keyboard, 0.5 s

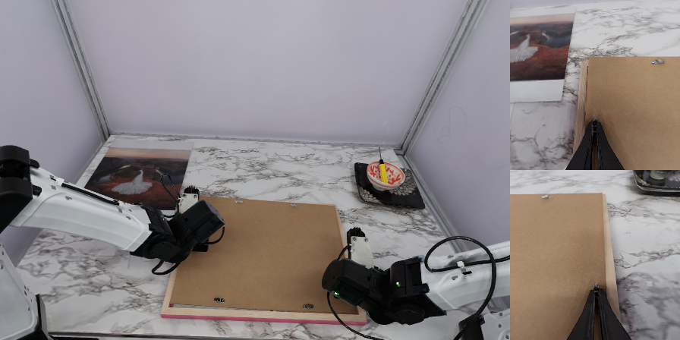R 239 607 354, -1 67 74, 100 4 -3, 7. L -134 593 450, -2 67 74, 100 4 -1, 7. Camera 640, 3 65 76, 100 -4 0

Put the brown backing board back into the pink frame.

R> x7 L> a1 x7
